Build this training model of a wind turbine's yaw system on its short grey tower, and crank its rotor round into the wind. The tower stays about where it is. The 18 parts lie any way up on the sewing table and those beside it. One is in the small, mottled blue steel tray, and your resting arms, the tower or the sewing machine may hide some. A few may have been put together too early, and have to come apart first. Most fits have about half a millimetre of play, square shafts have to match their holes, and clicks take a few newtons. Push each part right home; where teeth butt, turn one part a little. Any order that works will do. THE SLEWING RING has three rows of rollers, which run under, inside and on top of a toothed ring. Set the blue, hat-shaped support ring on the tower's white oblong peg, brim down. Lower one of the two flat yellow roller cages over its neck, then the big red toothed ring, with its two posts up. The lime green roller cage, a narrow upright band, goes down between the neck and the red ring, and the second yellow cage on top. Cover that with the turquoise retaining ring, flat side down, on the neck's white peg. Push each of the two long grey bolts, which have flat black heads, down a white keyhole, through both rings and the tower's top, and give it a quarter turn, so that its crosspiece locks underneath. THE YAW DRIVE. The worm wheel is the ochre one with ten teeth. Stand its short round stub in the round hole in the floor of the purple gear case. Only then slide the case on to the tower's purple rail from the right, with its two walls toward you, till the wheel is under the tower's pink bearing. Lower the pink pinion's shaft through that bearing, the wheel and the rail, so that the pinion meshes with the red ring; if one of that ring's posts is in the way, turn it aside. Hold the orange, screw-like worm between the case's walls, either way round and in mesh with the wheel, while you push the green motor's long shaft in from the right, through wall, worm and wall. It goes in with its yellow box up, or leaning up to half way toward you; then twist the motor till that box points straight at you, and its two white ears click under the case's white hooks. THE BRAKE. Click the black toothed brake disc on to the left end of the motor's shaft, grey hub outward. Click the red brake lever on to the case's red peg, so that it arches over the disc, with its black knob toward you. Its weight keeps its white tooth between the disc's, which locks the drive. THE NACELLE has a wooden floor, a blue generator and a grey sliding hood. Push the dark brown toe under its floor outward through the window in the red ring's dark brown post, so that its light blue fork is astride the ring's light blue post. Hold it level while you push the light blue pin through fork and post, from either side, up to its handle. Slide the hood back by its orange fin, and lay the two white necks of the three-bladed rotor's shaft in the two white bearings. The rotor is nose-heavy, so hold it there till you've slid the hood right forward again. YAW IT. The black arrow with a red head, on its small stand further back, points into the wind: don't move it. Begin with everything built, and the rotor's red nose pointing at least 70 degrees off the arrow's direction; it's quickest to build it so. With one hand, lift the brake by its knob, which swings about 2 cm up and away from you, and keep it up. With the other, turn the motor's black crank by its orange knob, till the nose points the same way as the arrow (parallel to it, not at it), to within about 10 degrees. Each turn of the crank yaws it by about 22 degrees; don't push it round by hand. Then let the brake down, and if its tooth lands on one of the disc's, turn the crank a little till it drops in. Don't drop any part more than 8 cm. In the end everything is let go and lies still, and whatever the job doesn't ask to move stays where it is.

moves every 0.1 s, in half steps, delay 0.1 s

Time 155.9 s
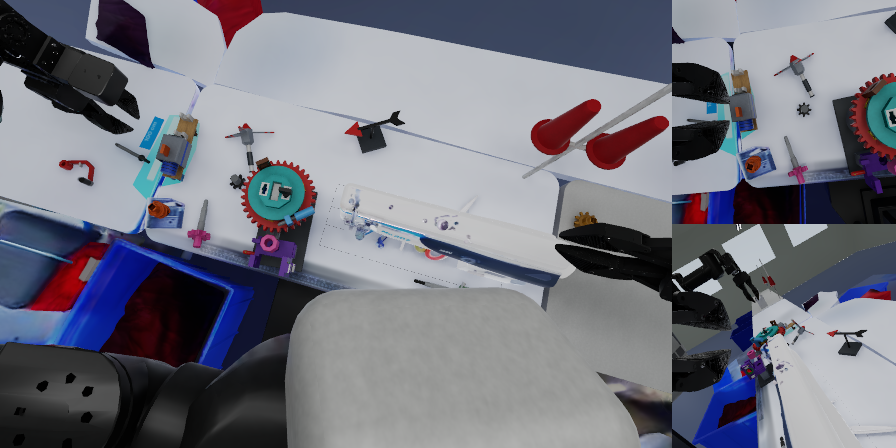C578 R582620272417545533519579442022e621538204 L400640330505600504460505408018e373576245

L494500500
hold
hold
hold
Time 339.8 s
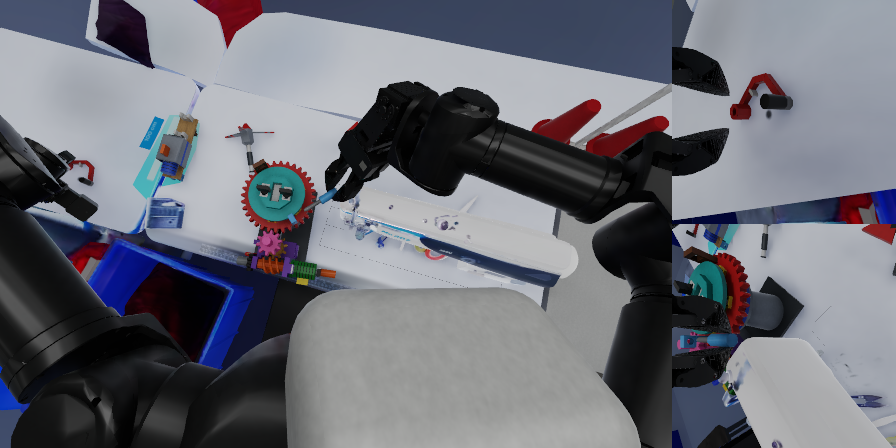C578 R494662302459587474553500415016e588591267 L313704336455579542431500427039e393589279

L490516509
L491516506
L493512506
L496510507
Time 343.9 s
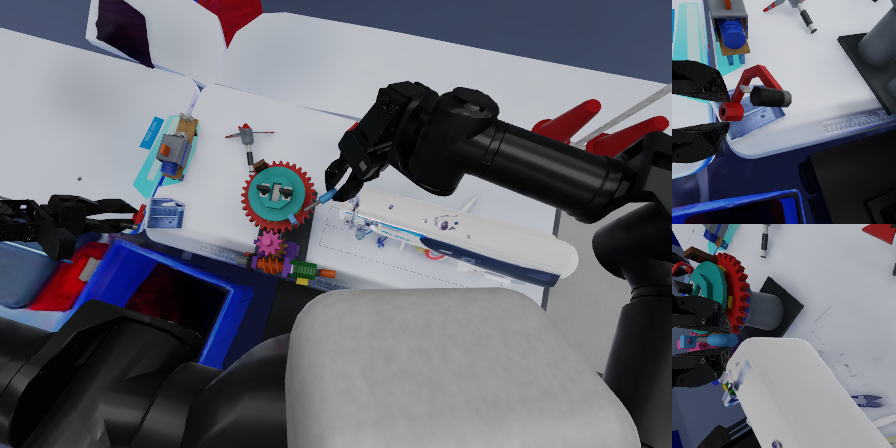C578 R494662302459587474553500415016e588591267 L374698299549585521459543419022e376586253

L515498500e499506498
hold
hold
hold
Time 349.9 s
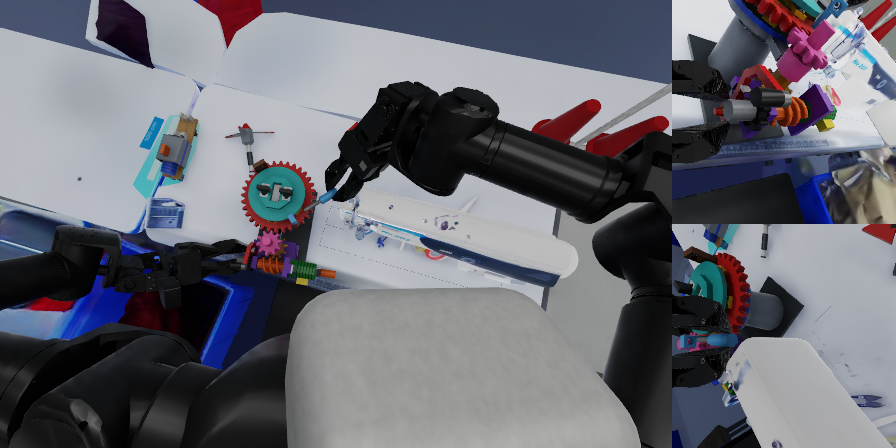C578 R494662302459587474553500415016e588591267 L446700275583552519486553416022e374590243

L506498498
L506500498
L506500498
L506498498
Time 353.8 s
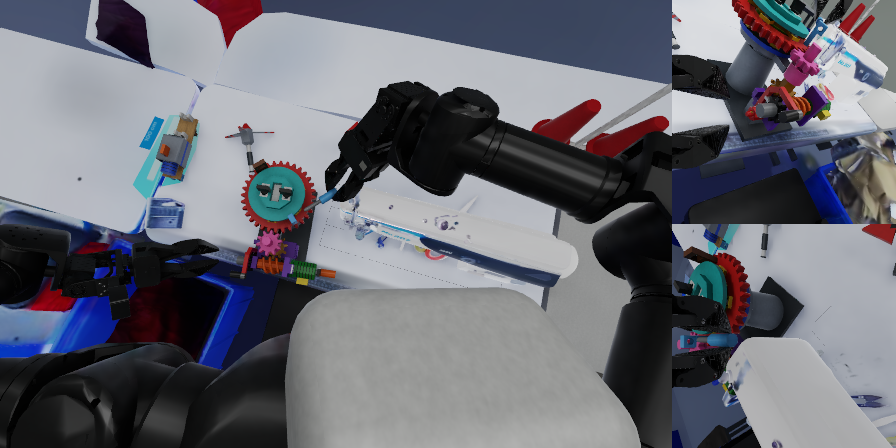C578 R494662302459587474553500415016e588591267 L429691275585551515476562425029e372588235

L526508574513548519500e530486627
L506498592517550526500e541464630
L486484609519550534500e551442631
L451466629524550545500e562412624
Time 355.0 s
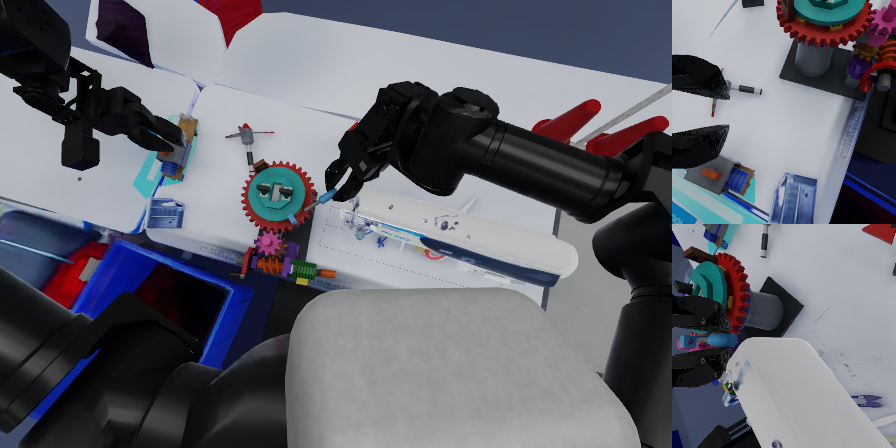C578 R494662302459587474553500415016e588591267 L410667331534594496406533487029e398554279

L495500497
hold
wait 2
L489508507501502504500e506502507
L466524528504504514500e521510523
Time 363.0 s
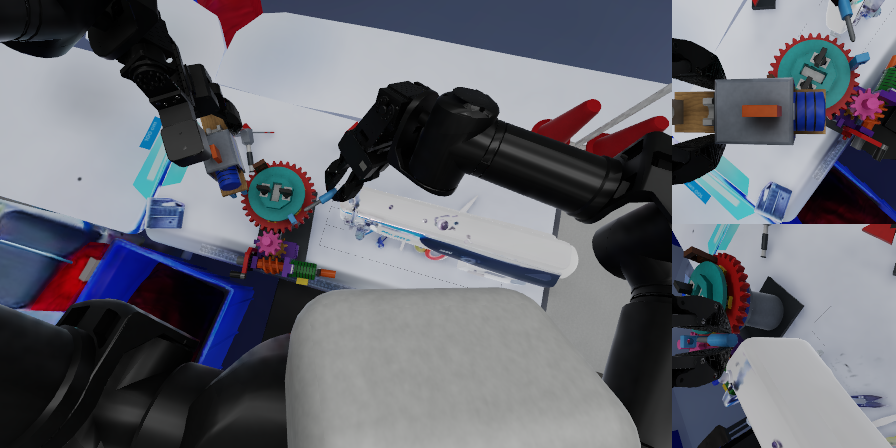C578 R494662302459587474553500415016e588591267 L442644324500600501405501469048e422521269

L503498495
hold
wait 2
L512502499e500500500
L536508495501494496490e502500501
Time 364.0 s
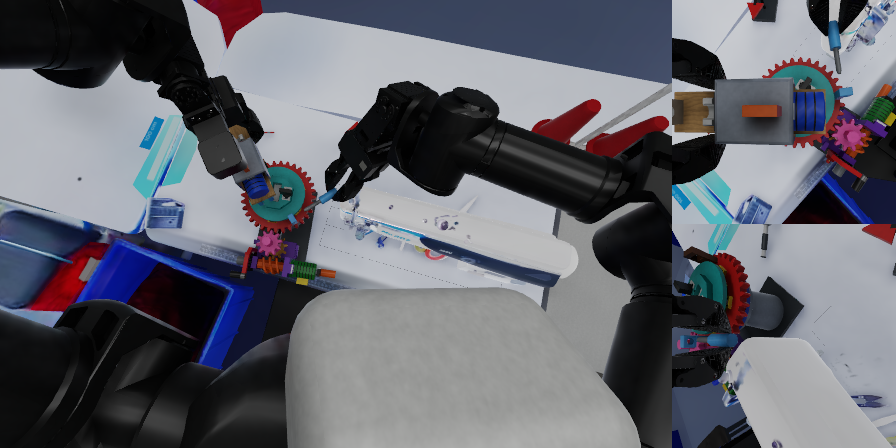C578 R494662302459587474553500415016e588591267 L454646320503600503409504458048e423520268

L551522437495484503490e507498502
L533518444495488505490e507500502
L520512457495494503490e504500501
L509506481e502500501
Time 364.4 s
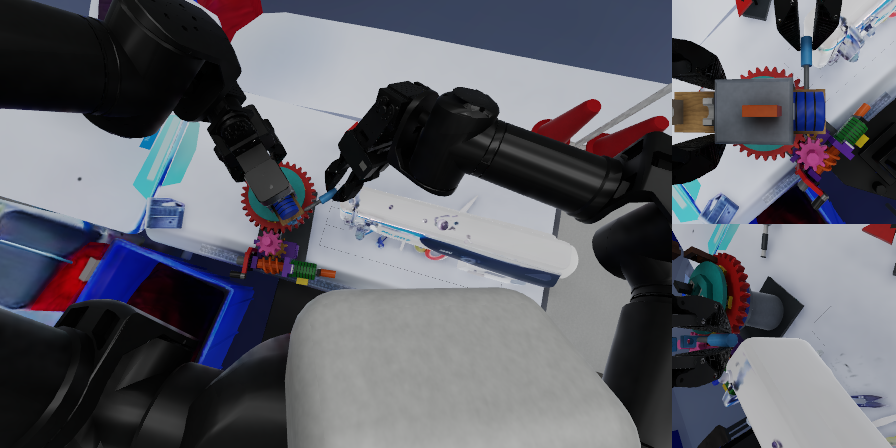C578 R494662302459587474553500415016e588591267 L462650310500600500415500448048e424519269

L505502495
hold
hold
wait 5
L500506500
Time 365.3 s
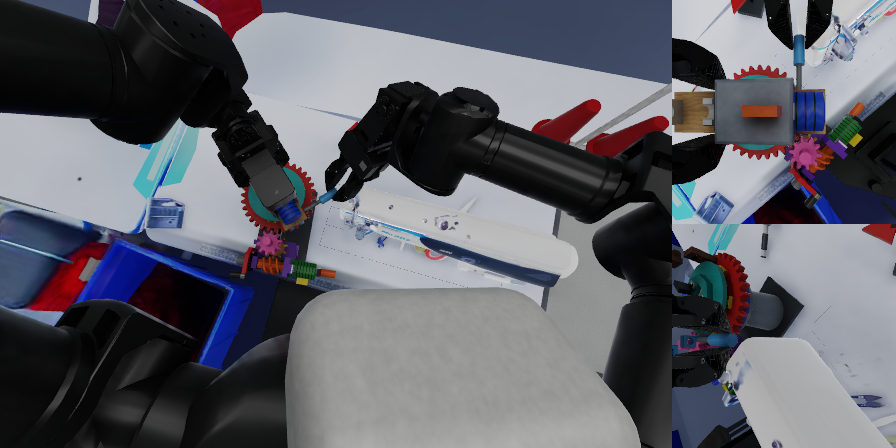C578 R494662302459587474553500415016e588591267 L463651308500600499415500448048e424519269

L500512500500502500490
L500512500
L500508500
L501506502
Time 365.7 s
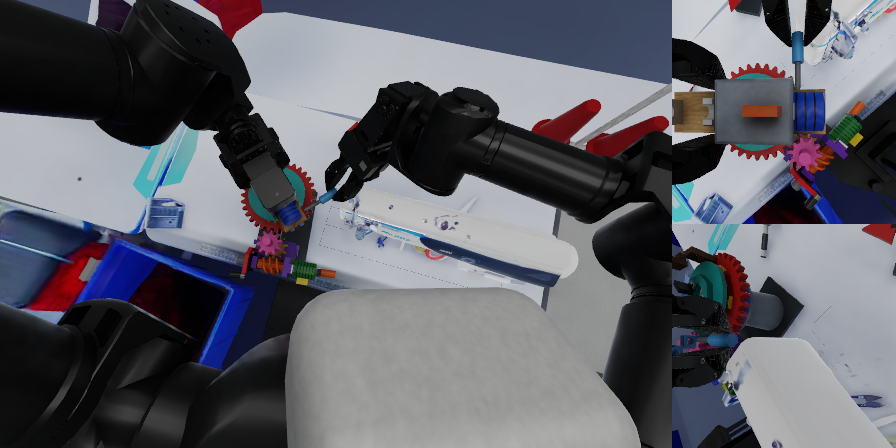C578 R494662302459587474553500415016e588591267 L463653308500600499414499448048e425520270

L501506502
L501508502
L499508502
L499508502
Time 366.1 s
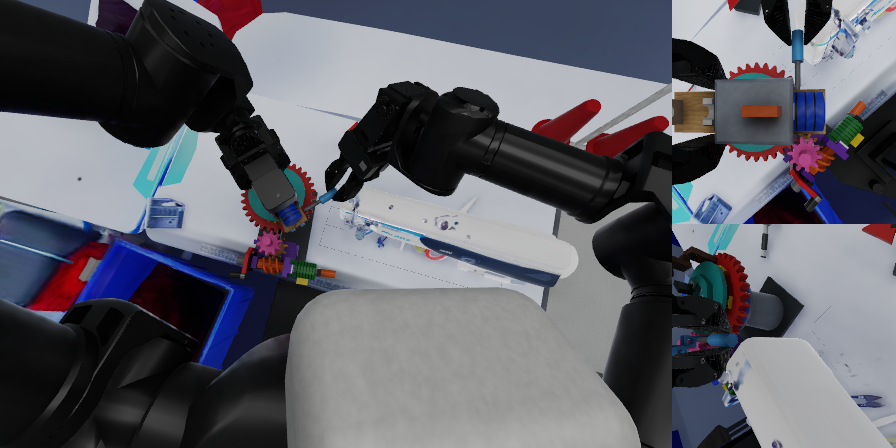C578 R494662302459587474553500415016e588591267 L463654308500600499414499449048e425521271

L499506502
L501504502
hold
hold
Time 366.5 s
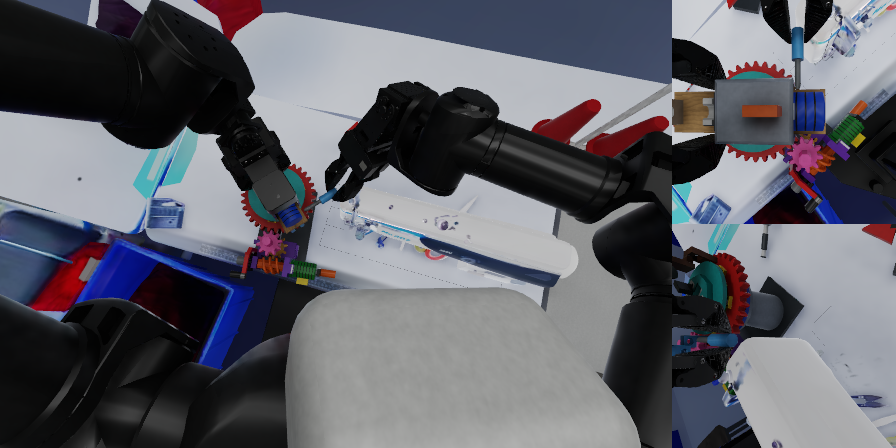C578 R494662302459587474553500415016e588591267 L463655308500600499414499449048e425521272

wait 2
L499504502
L499508502
L500512500
L500510500
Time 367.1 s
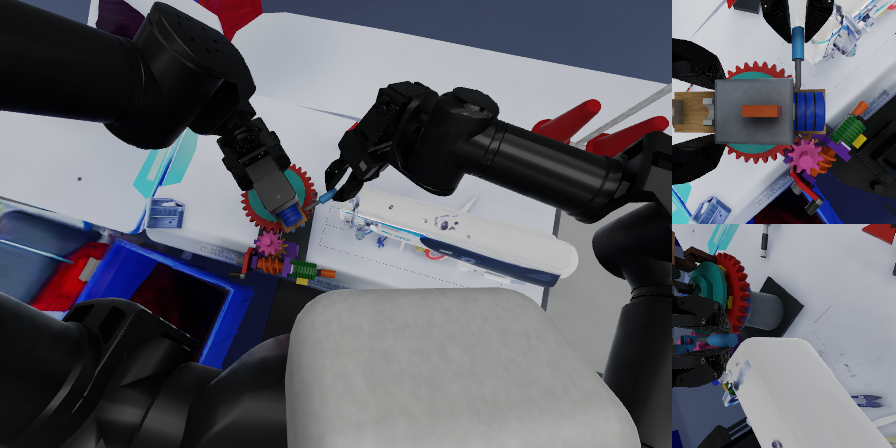C578 R494662302459587474553500415016e588591267 L463656308500600499414500449048e426522273

L500510500
L500510500
L500506500
hold
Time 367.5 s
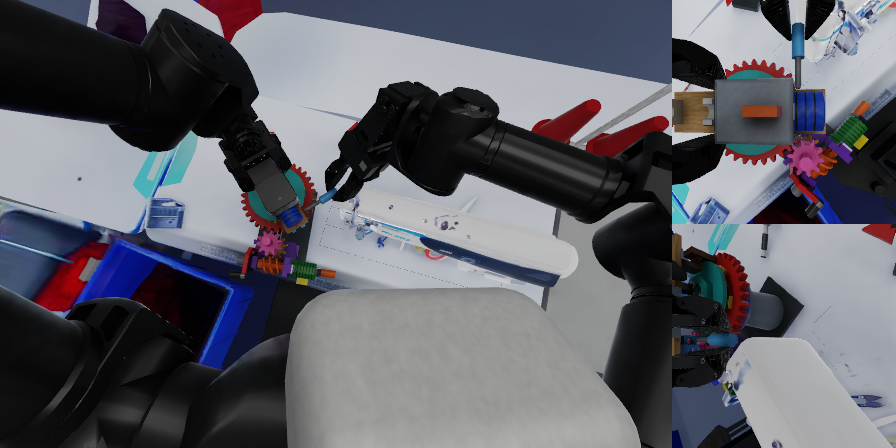C578 R494662302459587474553500415016e588591267 L463658308500600499414500448048e426523274

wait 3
L498500501
L499500502
L497500505
L495500505
L495502505
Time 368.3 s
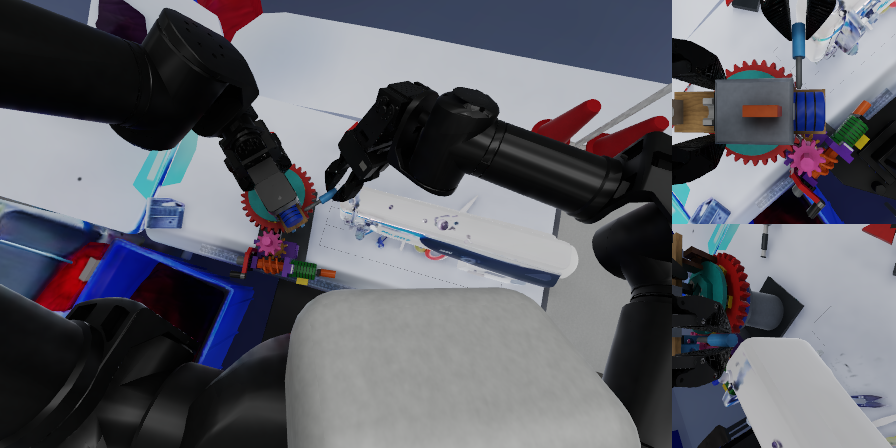C578 R494662302459587474553500415016e588591267 L463658309500600499414500449048e426523274

L495502505
L495500505
L494500508
L495500505
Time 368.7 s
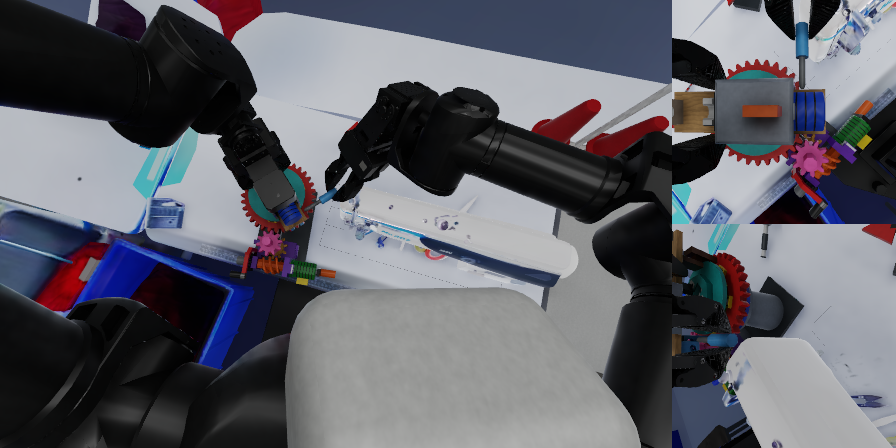C578 R494662302459587474553500415016e588591267 L462658309500600499414499449048e426523274

L497500503
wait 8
L497500505
L496500507
L496500507
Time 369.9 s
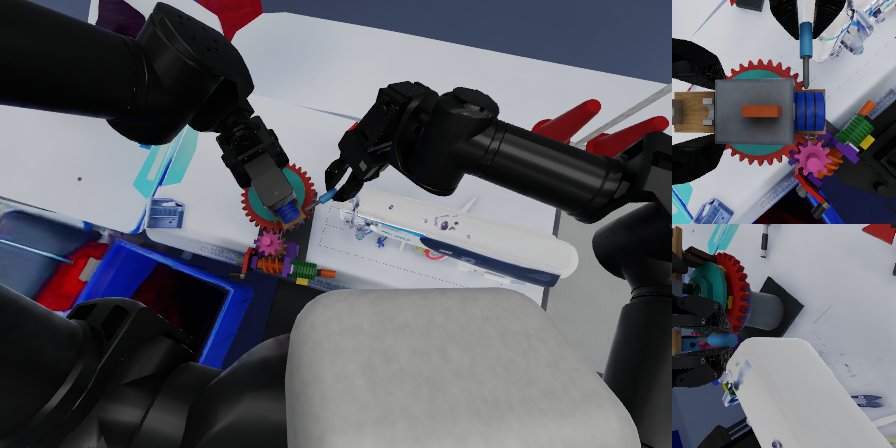C578 R494662302459587474553500415016e588591267 L461658311500600499414500449048e425523275

L497502505
L497502505
hold
hold
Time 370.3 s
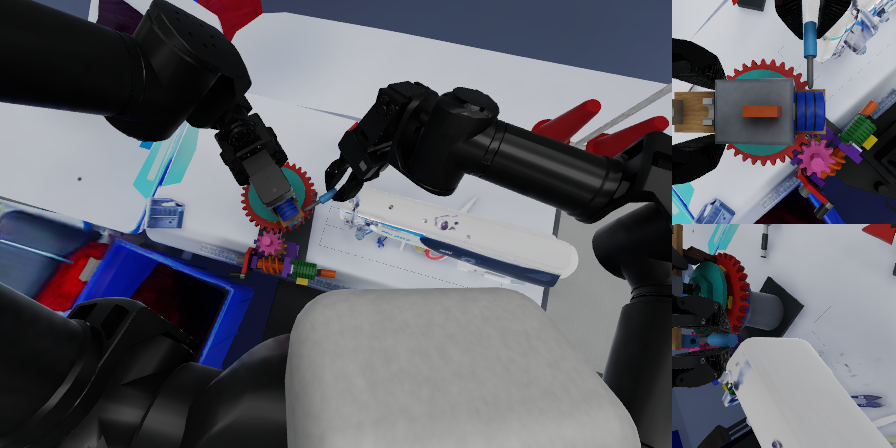C578 R494662302459587474553500415016e588591267 L461658311500600499414500449048e425524275

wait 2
R495500497
R494500493
R492500492
R492500492
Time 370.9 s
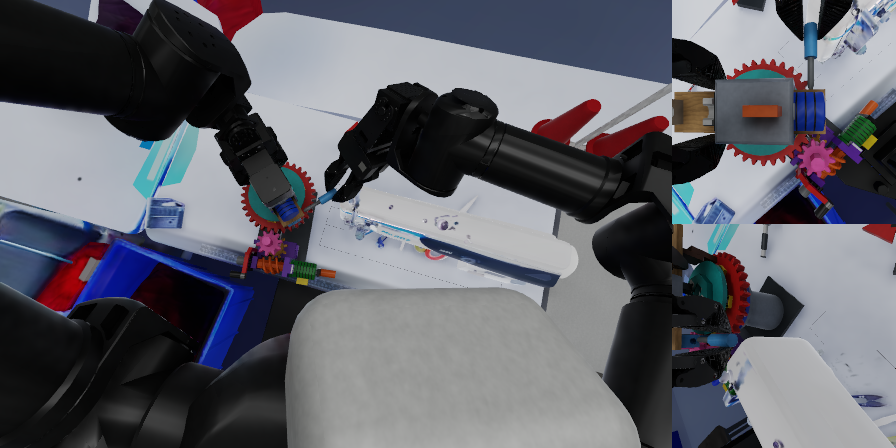C578 R494662302459588475553500415016e588591267 L461658311500600499414500449048e425524275

R493500496
R492500494
R492500494498500501490
R494500493
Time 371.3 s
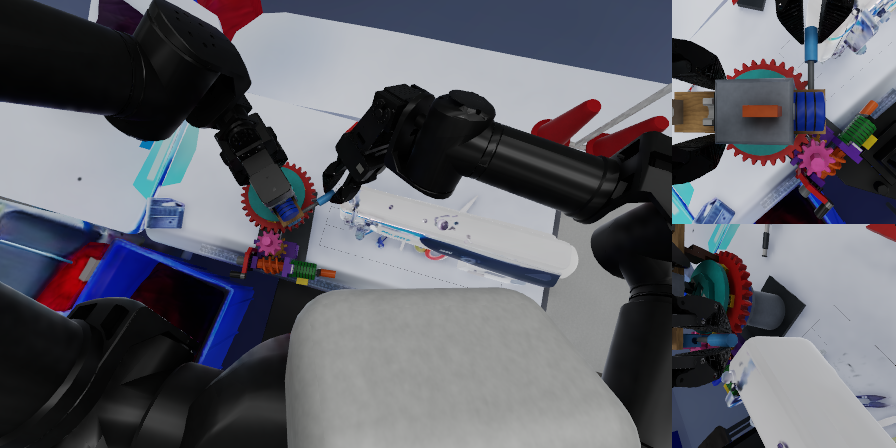C578 R493662301459588475553500415016e588591267 L461658311500600499414500449048e425524275

R494500493
R495500495
R492498494
R490498494
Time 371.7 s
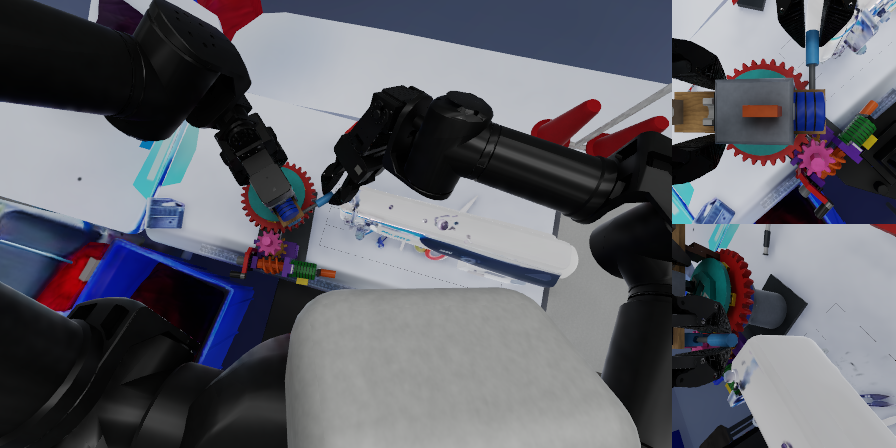C578 R493662300459587474552499415015e587591267 L461658311500600499414500449048e425524275

R490500494
R492500494
R492500494
R492500494
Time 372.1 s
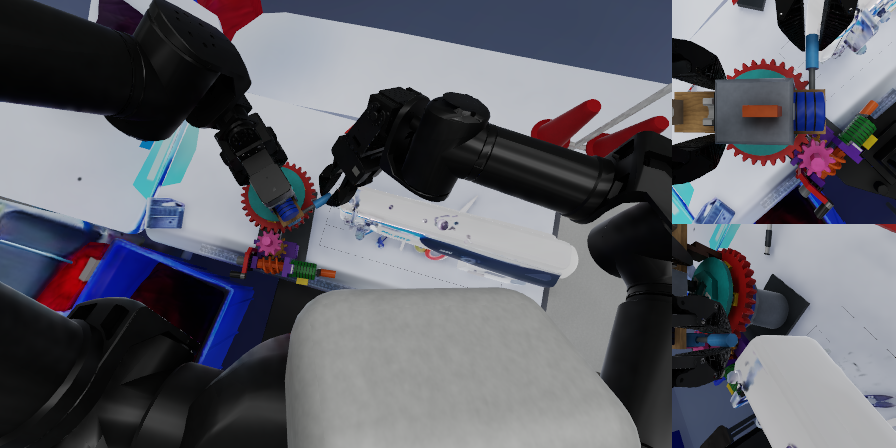C578 R491662300459587474552499415016e587591267 L461658311500600499414500449048e425524275

R493500496
R495498497
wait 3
R495500497
R495500495
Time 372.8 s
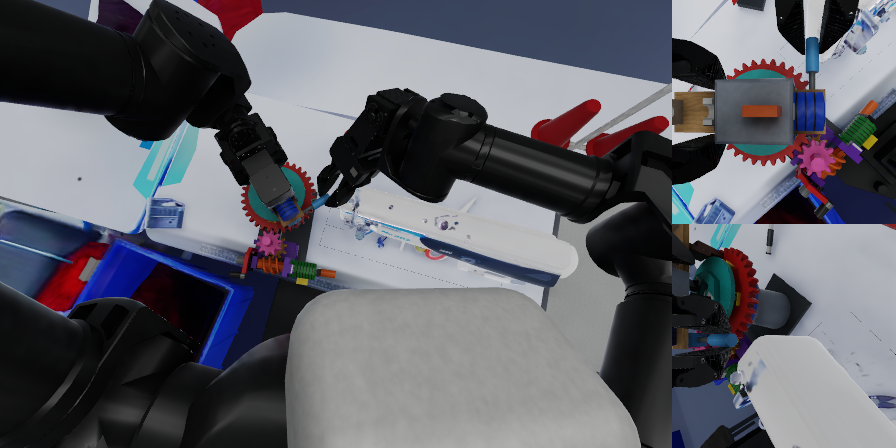C578 R491662299459587474553499415016e586591268 L461658312500600499414500449048e425524275

R493500496
R493500496
R493500496
R495500495
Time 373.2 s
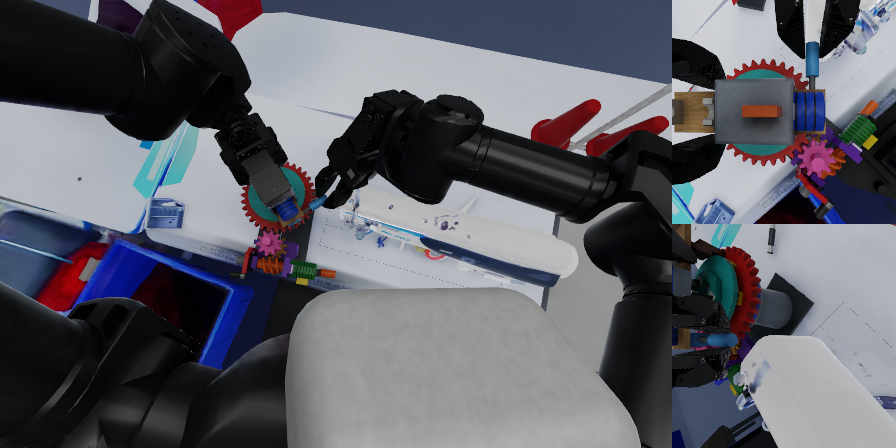C578 R489662298459587474553499415016e586591268 L461658312500600499414500449048e425524275

R495500495
R493500496
R493500496
R495500497
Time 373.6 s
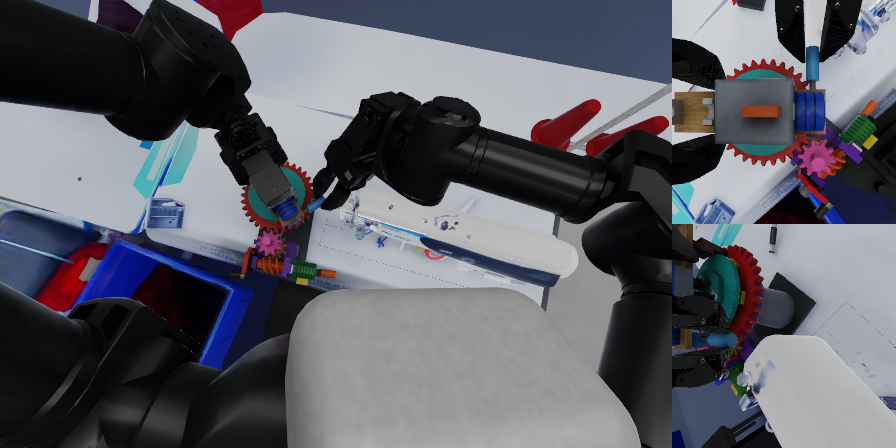C578 R488662298459587474553499415016e585591268 L461658312500600499414499449048e425524275

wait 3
R498500499
R495500497
R493500496
R493500496
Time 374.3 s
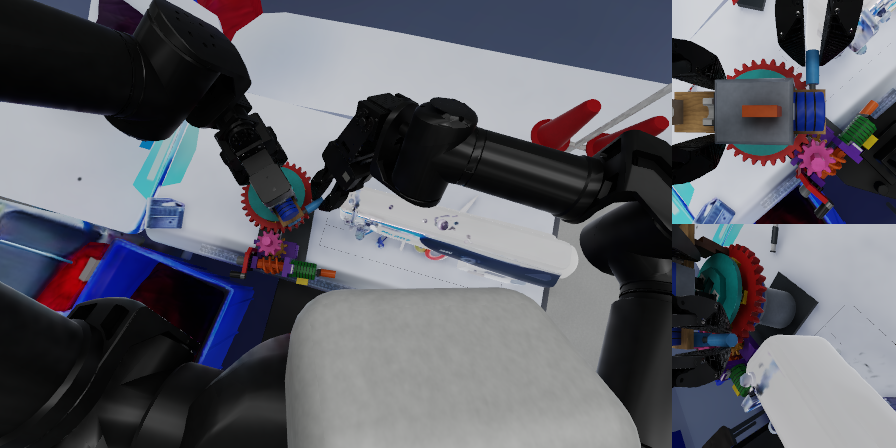C578 R487662297459587474553499415016e584591268 L461658312500600499414499449048e425524275

R493500498
R493500498
R493500498
R495500497
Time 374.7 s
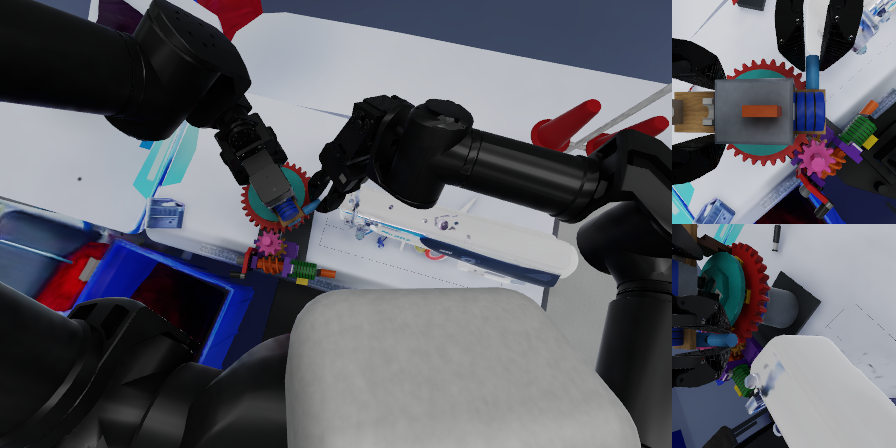C578 R486662296459587474553499415015e584591268 L461658312500600499414499449048e425524275

hold
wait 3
R498500499
R495500497
R493500496
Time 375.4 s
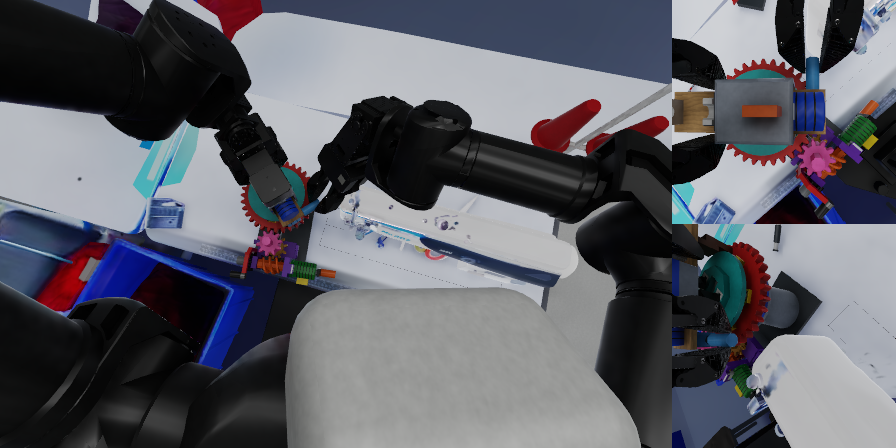C578 R485662296459587474553499415015e583591269 L461658312500600499414499449048e425524275

R490500494
R490500494
R493500498
R495500497
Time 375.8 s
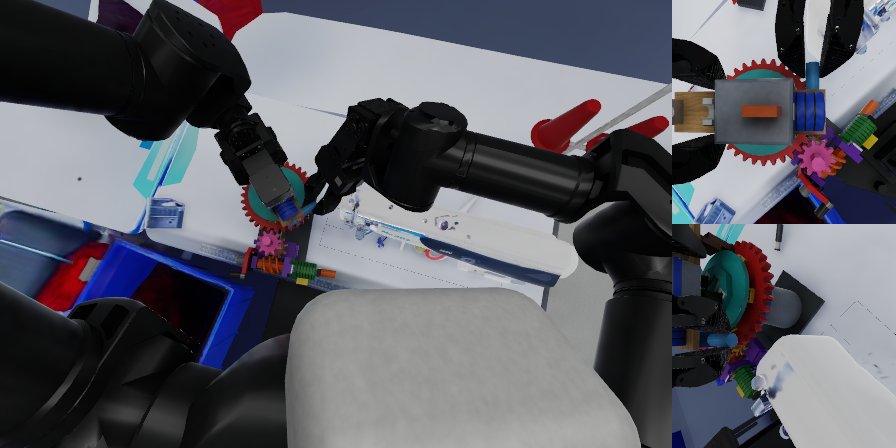C578 R484662295459587474553499415015e583591269 L461658312500600499414499449048e425524275

R495500497
R493500498
R495500497
hold
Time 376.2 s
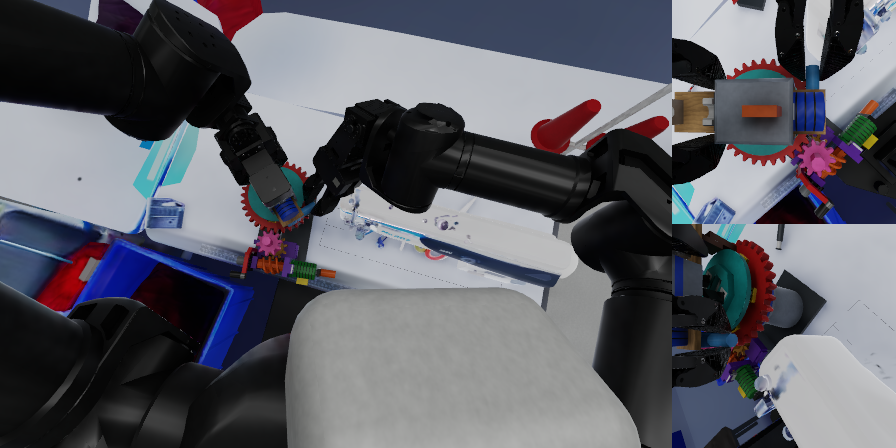C578 R483662295459587474553499415015e582591269 L461658312500600499414499449048e425524275

hold
hold
R498500501500500500514 L500500500499500498514
R498500501500500500512 L500500500499500498512
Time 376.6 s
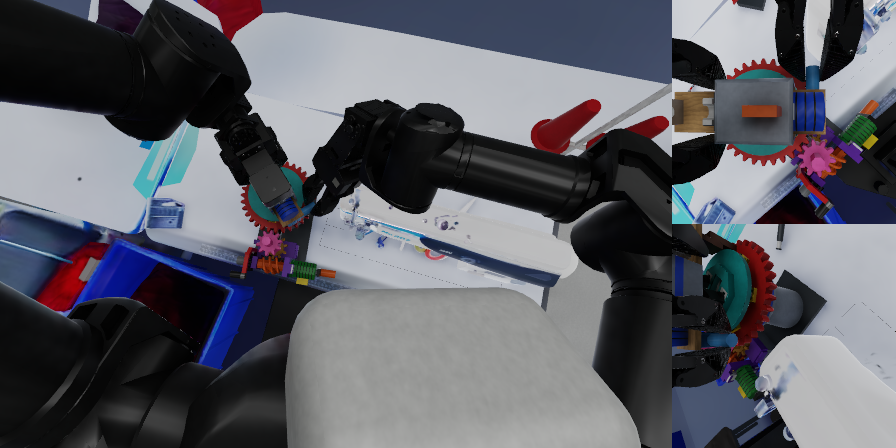C578 R483662295459587474553499415016e582591269 L461658312500600499414500449049e425524275

R500500500500500500510 L501500496500502500510
L501502487
L501502489
L502500493
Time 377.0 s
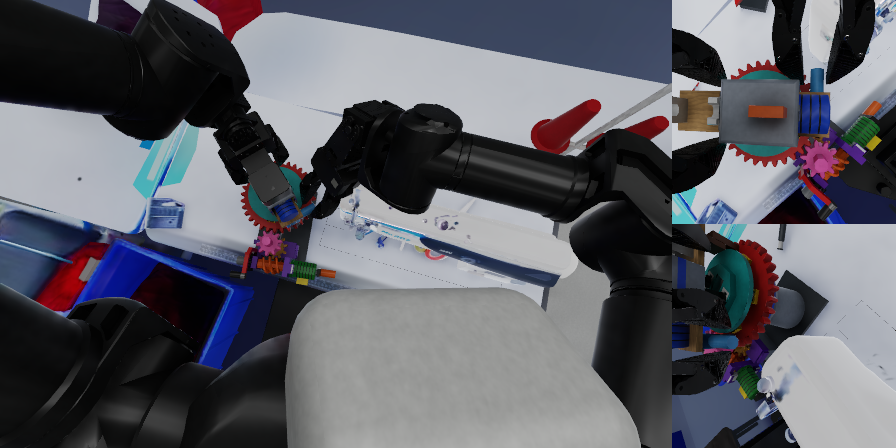C578 R483662294459587474553500415026e582592269 L461658312500600500414500449059e425524275

L501500496
hold
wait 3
L490482511504498499500e492492486
L470444535512496499500e477474454
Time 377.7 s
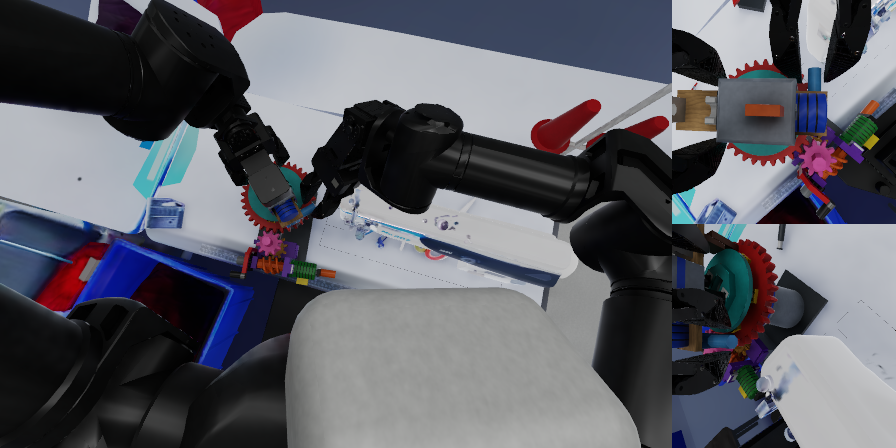C578 R483662294459587474553499415026e582592269 L461658312500600500414500449059e424523273

L451412550519496501500e464462429
L457422542516496500500e468470436
L479460522508496500500e485486467
L491490506
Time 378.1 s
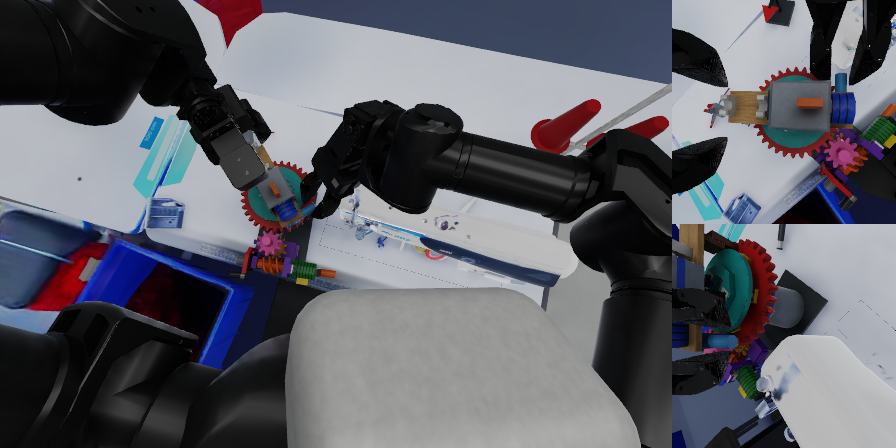C578 R483662294459587474553499415026e582592269 L454644319500600509415505448059e420518264

hold
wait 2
L498504509504500499500e497504503
L496514530509502495500e491512513
L490530556514506492500e484526527
